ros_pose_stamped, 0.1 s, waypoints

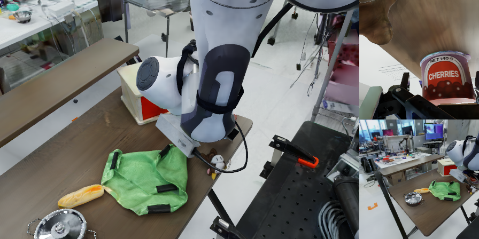R 522 -164 26, -19 -64 -74, 96 -28 0, 88. Camera 208 438 610, 47 -60 -64, -79 -61 0
pose: {position: {x: 0.5221, y: -0.1642, z: 0.0256}, orientation: {x: 0.745, y: 0.562, z: -0.289, w: 0.214}}
gripper: {position: 0.0876}

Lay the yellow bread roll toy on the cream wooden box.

pose: {position: {x: 0.5242, y: -0.1679, z: 0.0303}, orientation: {x: 0.746, y: 0.561, z: -0.286, w: 0.216}}
gripper: {position: 0.0874}
